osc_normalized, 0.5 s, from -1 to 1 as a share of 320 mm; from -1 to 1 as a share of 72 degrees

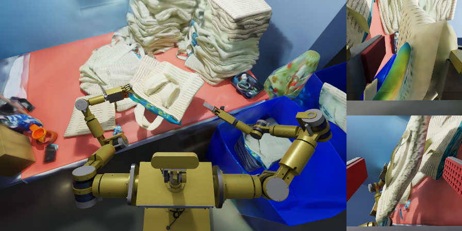R 492 -176 210, 57 82 4, 38 -22 -90, 82. L 614 249 221, 43 -89 -13, 4 -13 99, 38. Camera -113 -5 1192, 47 2 -88, 1 -100 -2

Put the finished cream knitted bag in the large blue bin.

[-0.113, 0.066, 0.008, 0.169, 0.281, -0.009, -0.99, 0.000, 0.000, 0.000, 0.000, 0.000, 0.000, 1.00]
